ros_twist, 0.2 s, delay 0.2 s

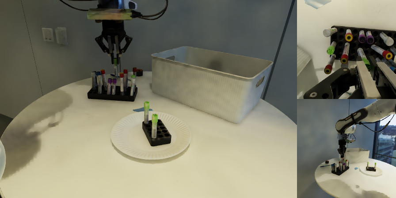R 576 39 146, -1 -3 -100, -36 93 -2, 15. Camera -57 -355 346, 83 34 -44, 39 -92 3

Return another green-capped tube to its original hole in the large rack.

twist: {linear: {x: -0.001, y: 0.001, z: -0.029}, angular: {x: 0.00, y: 0.00, z: -0.02}}
gripper: {position: 0.000}
